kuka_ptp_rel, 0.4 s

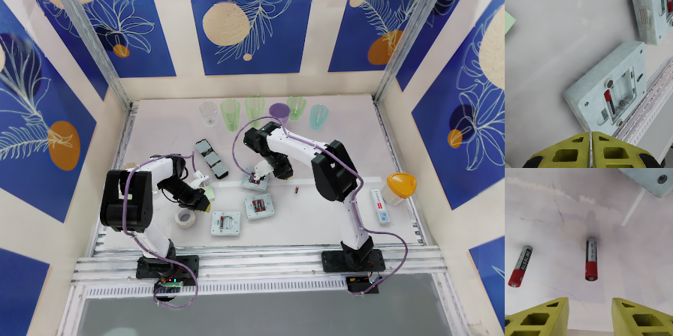R joints 41 124 101 -78 22 -62, 323 -109 75, 11 -40 -91, 96 27 -1, 27. L joints -5 95 48 -60 39 27, 181 181 59, -28 -60 -75, -31 -68 67, 0. Camera -203 24 971, 52 -1 -86, -3 -100 -1

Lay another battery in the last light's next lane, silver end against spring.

R: PTP_REL {A1 -0.61, A2 0.62, A3 -3.73, A4 4.55, A5 0.10, A6 -0.63}
R: GRIP(33.9)
L: PTP_REL {A1 -1.48, A2 -1.06, A3 -0.17, A4 0.42, A5 0.27, A6 -1.95}
